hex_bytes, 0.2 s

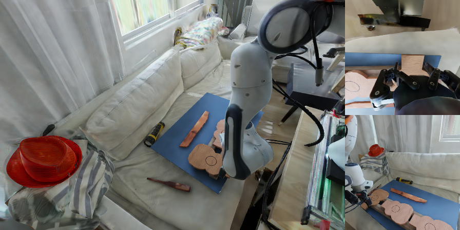R 219 772 398, 0 100 0, -61 0 -79, 89. Camera 856, -5 68 73, 100 7 0

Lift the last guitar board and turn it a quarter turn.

7F280580B800800800729
